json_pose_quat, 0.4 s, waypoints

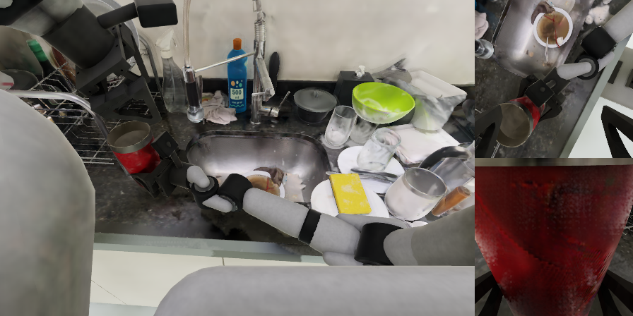R 453 291 97, 37 92 -10, 93 -38 -1, 79. L 376 200 337, 30 -35 -89, -91 -37 -17, 89. Base. Camera 62 60 529, 69 1 -72, 0 -100 -1
{"right": {"position": [0.453, 0.291, 0.097], "rotation": [0.377, -0.617, -0.412, -0.555], "gripper": 0.079}, "left": {"position": [0.376, 0.200, 0.337], "rotation": [0.056, 0.794, -0.559, 0.230], "gripper": 0.089}, "base": [0.000, 0.000, 0.000]}

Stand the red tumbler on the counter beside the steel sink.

{"right": {"position": [0.451, 0.303, 0.081], "rotation": [0.378, -0.616, -0.407, -0.559], "gripper": 0.038}, "left": {"position": [0.377, 0.201, 0.336], "rotation": [0.054, 0.793, -0.560, 0.234]}}
